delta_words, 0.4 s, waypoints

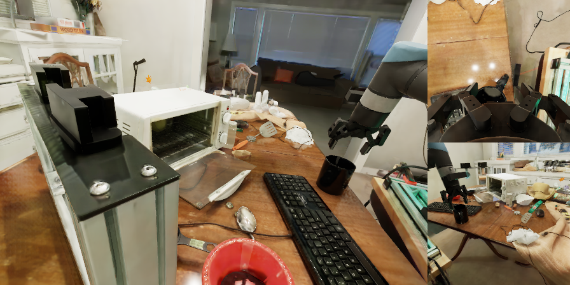R 441 254 565, 5 97 25, 98 0 -19, 85. Camera 378, 5 44 90, 99 -11 0

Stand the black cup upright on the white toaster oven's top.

R right 5 down 2 near 54 tipaway 0
